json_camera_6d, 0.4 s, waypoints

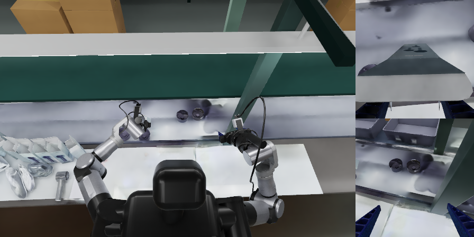R 271 63 1122, -27 -33 90, 95 -23 19, 103. L -229 33 1318, 0 -8 100, 100 4 0, 69. Camera 1321, 2 -54 -84
{"right": {"position": [0.271, 0.063, 1.122], "rotation": [-0.147, -0.914, -0.379, 0.953, -0.234, 0.194], "gripper": 0.103}, "left": {"position": [-0.229, 0.033, 1.318], "rotation": [0.036, -0.996, -0.083, 0.999, 0.036, -0.002], "gripper": 0.069}}

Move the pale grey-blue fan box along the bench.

{"right": {"position": [0.271, 0.063, 1.122], "rotation": [-0.147, -0.914, -0.379, 0.953, -0.234, 0.194], "gripper": 0.103}, "left": {"position": [-0.229, 0.011, 1.294], "rotation": [0.037, -0.991, -0.128, 0.999, 0.039, -0.011], "gripper": 0.065}}
